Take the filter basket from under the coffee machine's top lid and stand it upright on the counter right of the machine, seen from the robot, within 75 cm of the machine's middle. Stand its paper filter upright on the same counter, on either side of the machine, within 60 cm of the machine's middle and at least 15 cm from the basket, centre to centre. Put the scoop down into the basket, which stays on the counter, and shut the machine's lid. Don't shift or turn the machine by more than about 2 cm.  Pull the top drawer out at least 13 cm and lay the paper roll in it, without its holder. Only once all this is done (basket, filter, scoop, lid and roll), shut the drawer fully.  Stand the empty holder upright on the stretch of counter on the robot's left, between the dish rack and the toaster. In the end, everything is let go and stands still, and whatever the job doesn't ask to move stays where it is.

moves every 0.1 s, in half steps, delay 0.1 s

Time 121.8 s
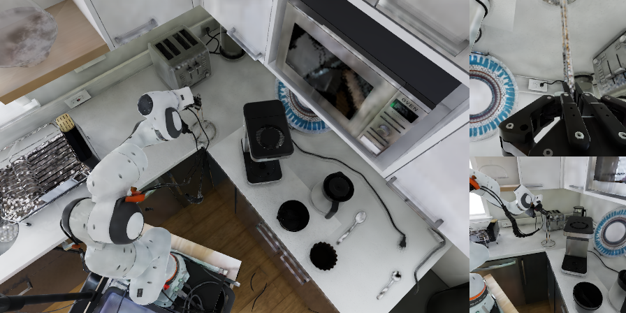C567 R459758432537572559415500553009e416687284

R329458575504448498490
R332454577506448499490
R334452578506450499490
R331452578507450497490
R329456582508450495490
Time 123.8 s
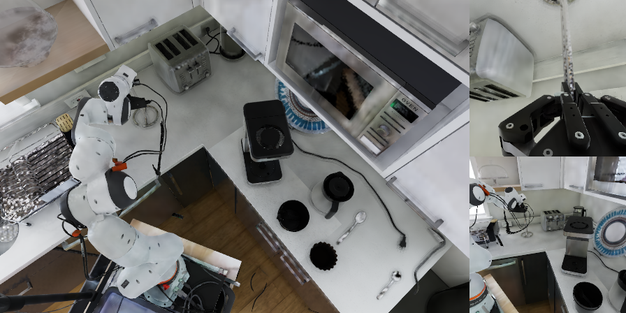C567 R379762459484571569402499479010e404699302

R484512518
R485512517
R485512517
R485512517
R485512517
R485512517499498497514
R485512517
R485512517
R485506517501498498493
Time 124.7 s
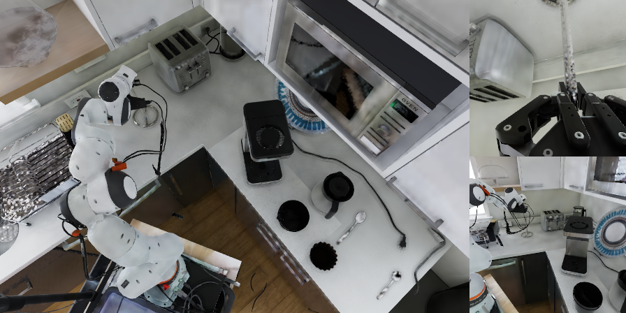C567 R379764459484571568402499479020e404699302

R485492517503498499486
R487484513503498499488
R492482509
R495488504
R498492499
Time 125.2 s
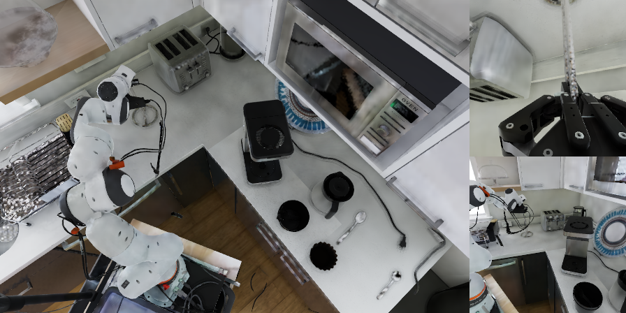C567 R377765461485571569402501478009e402702304

R501496498
R502498497
R500500496
R500502496
R500502496
R500502496500500500518
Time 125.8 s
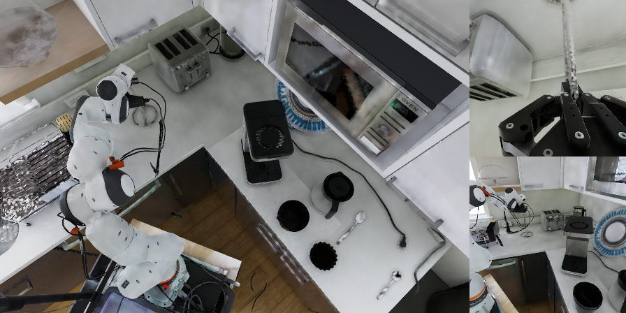C567 R377764461485571569403500478010e402702304

R500502496500500500518
R500502496500500500516
R500502496500500500507
R503502495
R503502495
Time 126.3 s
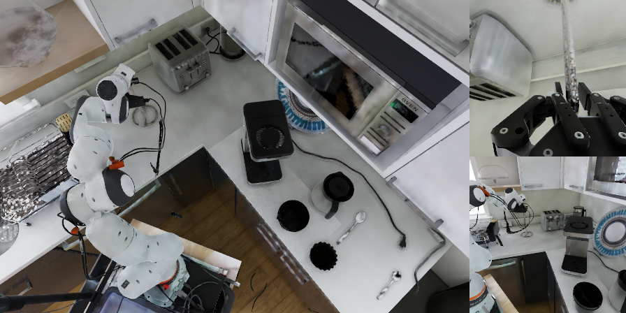C567 R377764461485571569403500478028e402702304

R503502495
R503502495
R502500497
R502500497
R500498496
R500496496500500500518
R500494496500500500517
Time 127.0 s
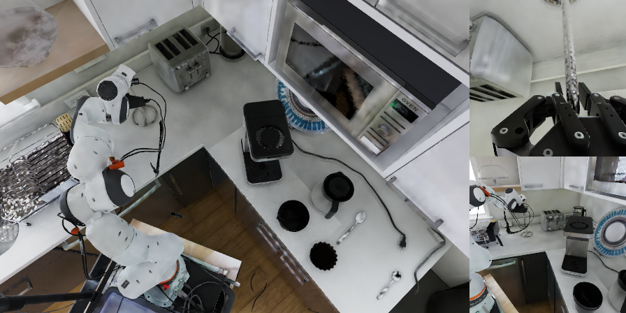C567 R377764461485571569402500478029e402701303

R508460465500500500526
R516430432500500500517
R523402403500500500518
R524390383498500503510
R520410388494500506514
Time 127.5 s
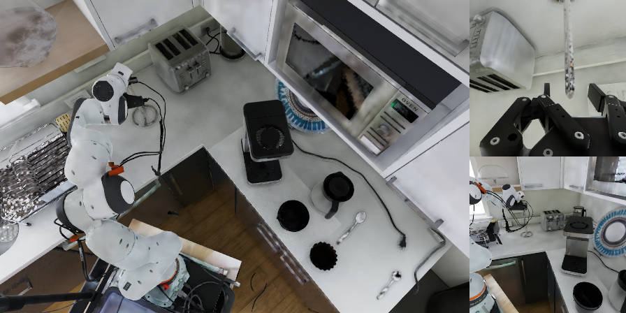C567 R379753455486569571403503478060e406696297

R516434399493500507505
R510470431491500506500
R505492458492502505500
R501504479494502501500
R499506494
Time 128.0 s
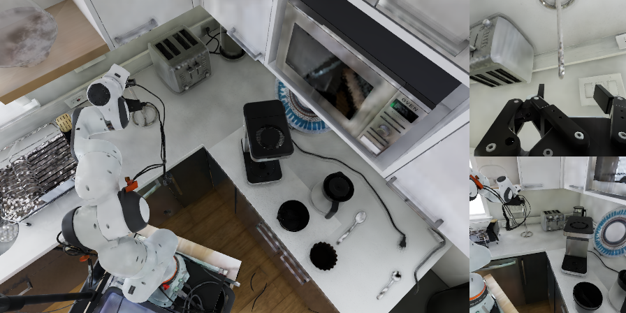C567 R382742441483570569403500476070e419687284

R497504501
hold
R500500504
R501498506
R501496506
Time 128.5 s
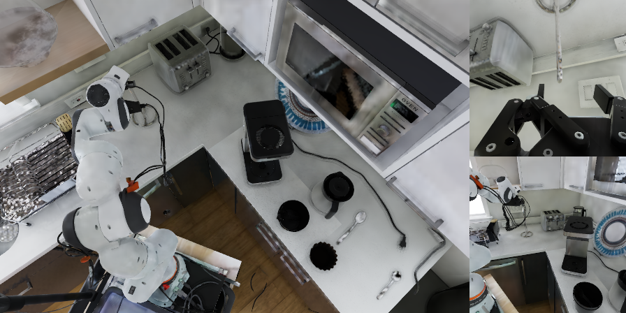C567 R381743439483571568403500477070e420687283

R500496507
R500496507
R500496507
R500498507
R500500504
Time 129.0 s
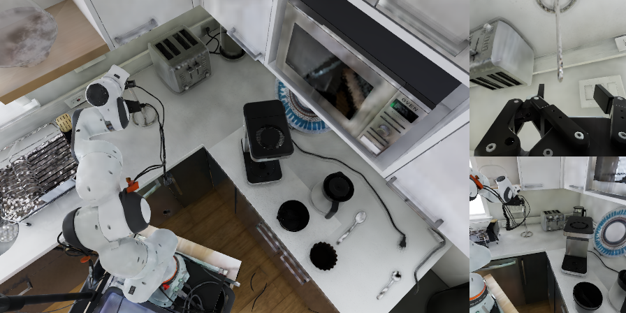C567 R382742440484571568403500477070e420687283

R500502504
hold
hold
hold
hold
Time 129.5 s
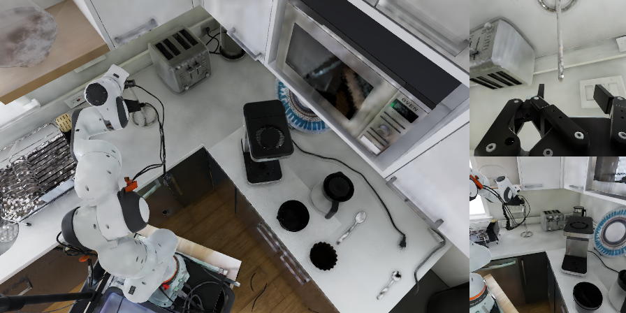C567 R381742440485571569403501477070e419687284

hold
hold
hold
hold
hold
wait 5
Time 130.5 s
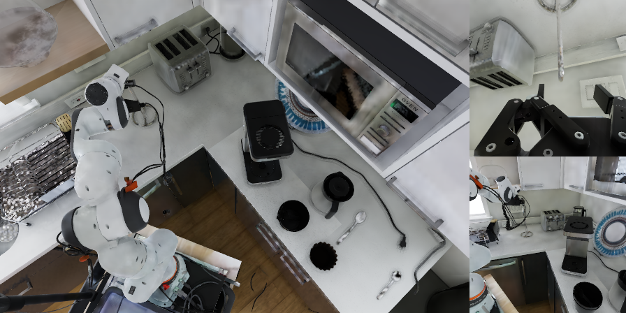C567 R381742440485571569403500478070e419687284

hold
hold
hold
hold
hold
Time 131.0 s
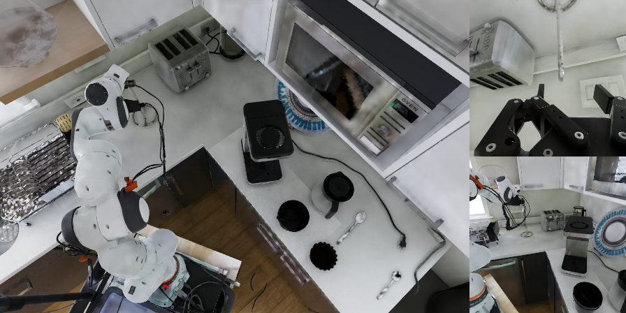C567 R381742440485571569403500478070e419687284

done
